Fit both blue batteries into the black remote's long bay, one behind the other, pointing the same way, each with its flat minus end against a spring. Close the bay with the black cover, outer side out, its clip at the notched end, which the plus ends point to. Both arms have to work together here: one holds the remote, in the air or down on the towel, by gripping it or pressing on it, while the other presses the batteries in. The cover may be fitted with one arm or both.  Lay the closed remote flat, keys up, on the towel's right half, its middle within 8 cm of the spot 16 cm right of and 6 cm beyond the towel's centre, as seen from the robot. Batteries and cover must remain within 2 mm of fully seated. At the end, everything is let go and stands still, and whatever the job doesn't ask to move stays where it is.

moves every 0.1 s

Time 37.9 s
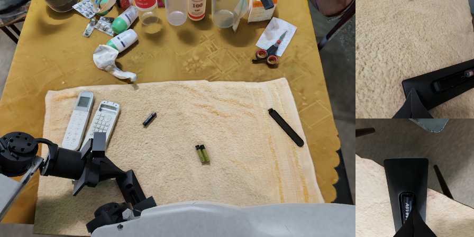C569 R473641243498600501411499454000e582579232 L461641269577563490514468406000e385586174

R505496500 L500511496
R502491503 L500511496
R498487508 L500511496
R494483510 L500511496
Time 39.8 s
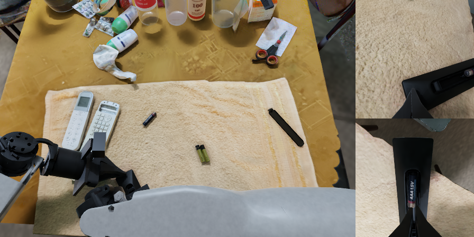C569 R472637247500600500413500450004e580576237 L461641269577563490514468406000e385586174

Re498496504 L500512496
R499499502 L500512496
R498497503 L500513496
R498498503 L500513496
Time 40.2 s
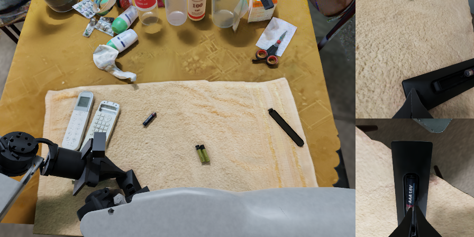C569 R472637247500600500414500450004e580575237 L461641269577563490514468406000e385586174

R499499502 L500512496
L500513496
L500513496
L500513496
R500503501 L500513496
R501506503 L500513496
R502509502 L500513496
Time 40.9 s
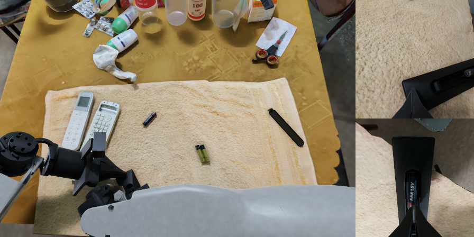C569 R472638248500600500413500450004e579575237 L461641269577563490514468406000e385586174

R503510501 L500512496
R504511498 L500513496
R505512497 L500513496
R506510492 L500513496
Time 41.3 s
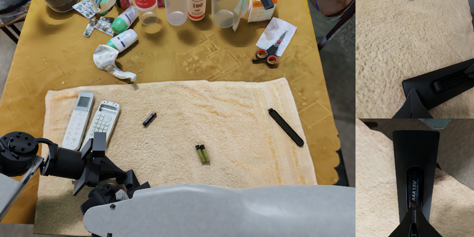C569 R472639249499600502413500450004e579575237 L461641269577563490514468406000e385586174

R508511489 L500513496
R511512486 L500513496
R513512483497501498500 L500512497
R514513481497500498500e510511486 L500512496
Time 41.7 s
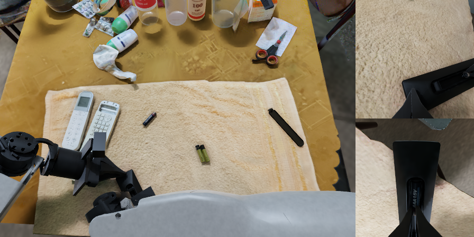C569 R473641248499600502413500450004e581576236 L461641269577563490514468406000e385586174

R512511483e509512485 L500512496
R509508488 L500513496
R508508490 L500513496
R504502494 L500512496
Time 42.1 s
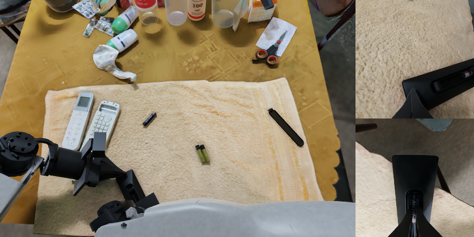C569 R474641245498600502413500450005e583578233 L461641269577563490514468406000e385586174

R502495496 L500512496
R499490499 L500513496
R496486505 L500513496
R493483509 L500512496
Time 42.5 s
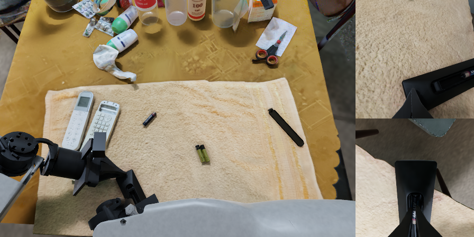C569 R475639244501600499413500450005e582577234 L461641269577563490514468406000e385586174

R490479512 L500512496
R492486507 L500513496
R497495502e497492508 L500513496
Re500494505 L500512496
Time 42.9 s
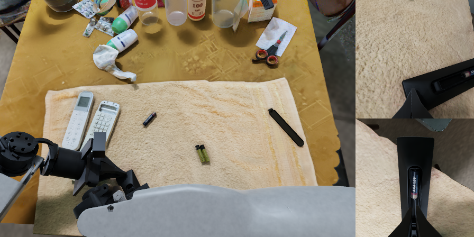C569 R473634247500600501414501450005e580575237 L461641269577563490514468406000e385586174

R502501499 L500512496
L500513496
L500513496
L500512496
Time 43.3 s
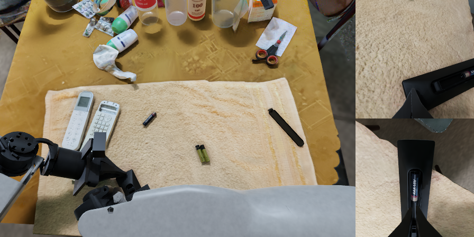C569 R473635247501600501414501450005e581574238 L461641269577563490514468406000e385586174

L500513496
L500513496
R514494516500501500518 L499508497
R529488533500503500518 L498503498
R530487553501508499511 L496496495
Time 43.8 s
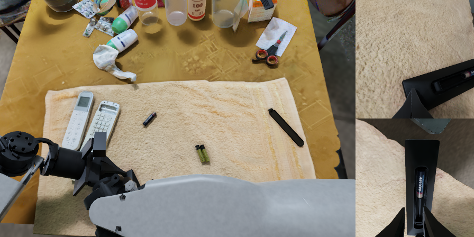C569 R477632252499600498412498452021e584572239 L461641269577564490515467407000e385586173

R525491566502513498500e515475517 L494489492
R509495564501516499500e499478518 L492485480499499501500
R498494562501518500500 L491482473
R494495556501522500500 L492483464499498500500
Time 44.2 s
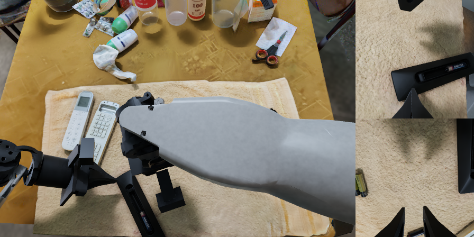C569 R483629278501600500403501474021e586564244 L457635264576565493518468407000e380582167

R494497548500525500500 L492487459499498500500
R495499536499528500500 L497494469
R496501529500531500500e485498505 L500499483
R496502526500534500500e486498504 L502500496
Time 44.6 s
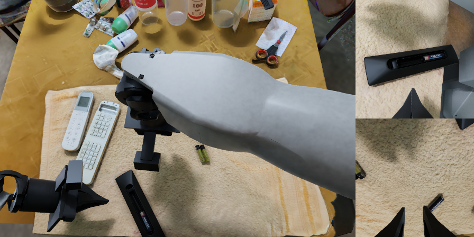C569 R482629293500600500401500517021e580564246 L455633254576565493519467408000e376578158

R497500527500534500500
R495500527500532500500
R494501525500530500500 L502499500
R494510516499522500500
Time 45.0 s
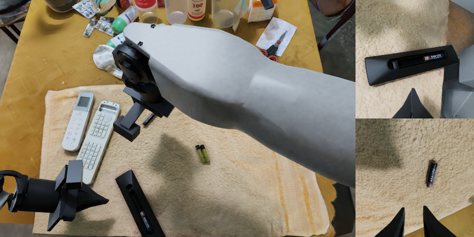C569 R482628304500600501418499557021e574565247 L455633254576565493519467408000e376578158

R493517509499514500500
R494519502499506500500e490500501
R494517499e493498502
R497510500
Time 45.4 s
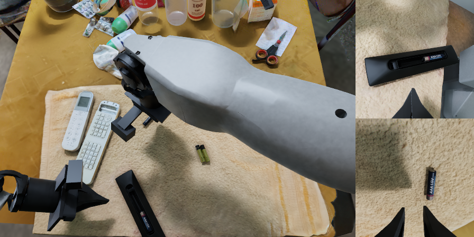C569 R480636304500600499423501564021e571566247 L455633254576565493519467407000e376578158

R496504504
R497501503
R498501501
hold
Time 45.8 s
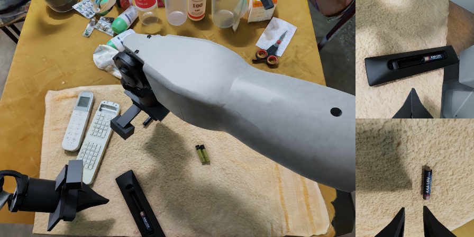C569 R480636305500600499424501565021e569566247 L455633254576565493519467407000e376578158

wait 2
R494505503501499500507
R490509505501499500507
R489511504500500500505
R490512502
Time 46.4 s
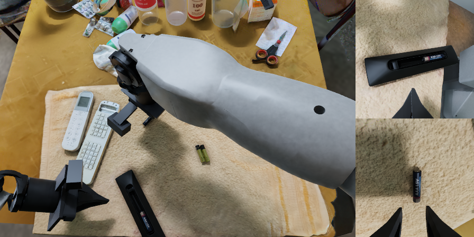C569 R477639308500600500424500565028e565566247 L455633254576565493519467407000e376578158

R494512501
R497513499
R499511498
R499509499
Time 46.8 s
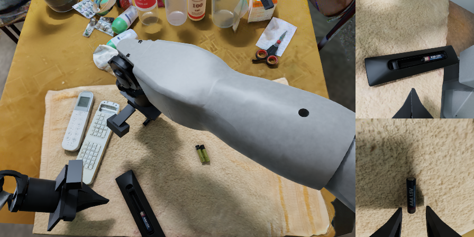C569 R476643308500600500424500565028e563567247 L455633254576565493519467407000e376578158

R499505500
R499503500
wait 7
R500501500
R500502500
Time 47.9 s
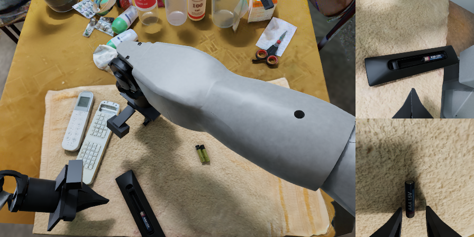C569 R475644308500600500424500565028e562568246 L455633254576565493519467407000e376578158

R500502500500499499495
R500501500500499499495
R500500500500500500495
R500499500500500501495
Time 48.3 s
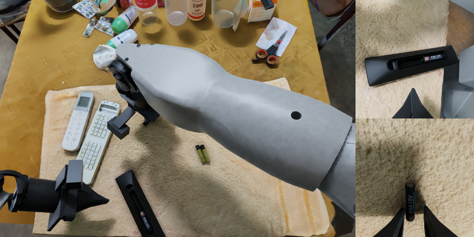C569 R475645308500600500423500564023e561568246 L455633254576565493519467407000e376578158

R501499500500500500495
R501499500500500500495
R500499500500501500495
R501500501500501500495
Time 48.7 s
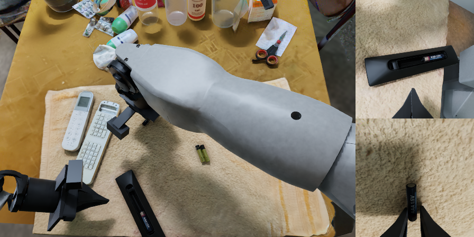C569 R475645308500600500423500564014e561568246 L455633254576565493519467407000e376578158

R500500500500500500495
hold
hold
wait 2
R500500500500500500495
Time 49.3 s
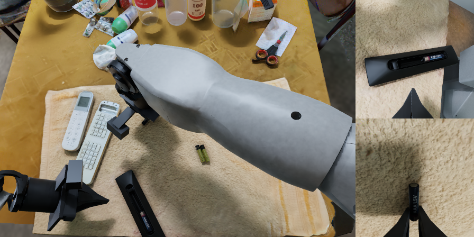C569 R475645308500600500423500564010e561568246 L455633254576565493519467407000e376578158

R500500500500500500495
R500500501500500500495
R500500500500500500495
R501500500500500500495
R502487499501498500507
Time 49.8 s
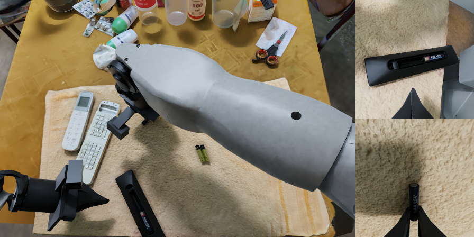C569 R475644307500600500423500564009e562567247 L455633254576565493519467407000e376578158

R503474498501496500500
R505474492504487501500
R507478492508480502500
R510487486510472502500
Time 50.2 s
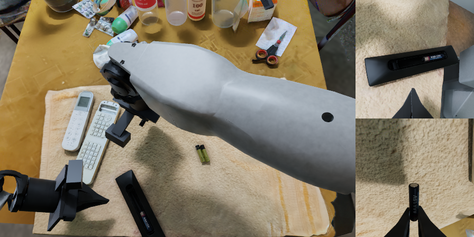C569 R474635304498600505414496550010e568565248 L455633254576565493519467407000e376578158

R511493481510468502500
R511495477510466502500 L500500501
R511492478510467502500 L501500502
R510490480511467503500 L504502509
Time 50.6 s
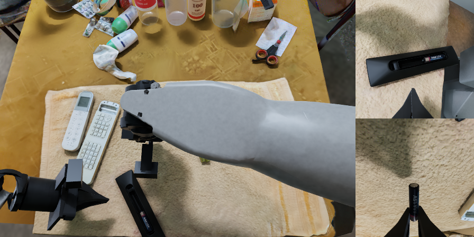C569 R477634292488598518401489498010e583562247 L456633255576565493519468407000e376578160

R509489482511467503500e534497492 L507504514
R510489479510469502500e532502488 L511505523
R509493473509471502500 L513505528
R505498457505479501500 L512506527500499500500
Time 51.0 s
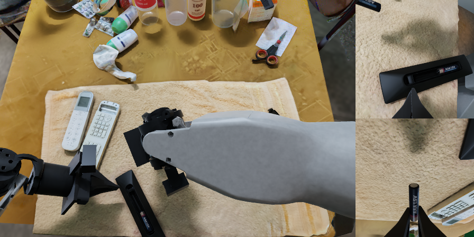C569 R478629286476594525410488458010e594560245 L460635261576565493519467408000e380582165

R503495452503487500500e518514482 L511506523
R491494453502494501500e504526478 L506510514
R483500449 L503512507
R475513453 L501513502
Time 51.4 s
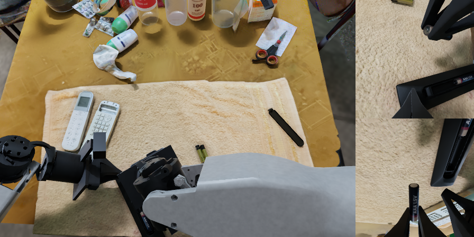C569 R475629267474593525415491448010e596567238 L463638268576565494520467408000e384586171

R467515466e472529486 L500512500
R471516482e473528485 L501510499
R479519489 L500508500
R491516490 L500509500
